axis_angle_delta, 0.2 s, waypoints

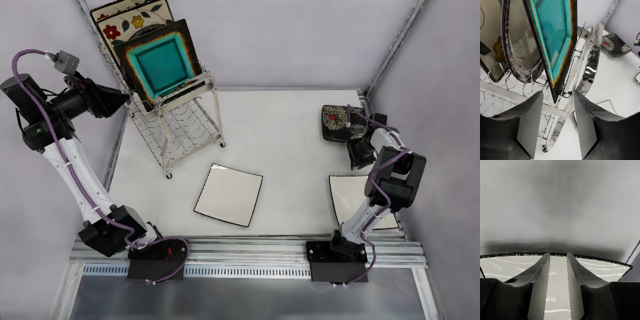R 321 -424 53, 23 -2 -97, 16 -99 6, 21. L 317 346 452, 77 -63 -11, -60 -77 20, 38. Camera -171 15 969, 49 1 -87, 2 -100 -1

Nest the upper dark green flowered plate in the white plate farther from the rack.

right position: 1.3 -0.2 0.3; rotation: -0.54 -0.32 0.78 15.6; gripper: 1.9
left position: 0.0 0.0 0.0
